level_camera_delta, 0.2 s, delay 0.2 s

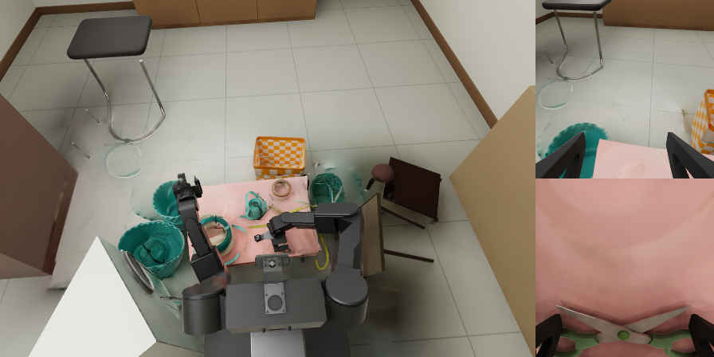R 11 1367 527, 1 100 -1, -26 1 97, 99. L -370 1074 688, -23 29 93, 97 0 24, 63. Camera 1383, -2 84 54, 100 3 0

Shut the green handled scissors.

R502503499500499500487 L500500500500500500501
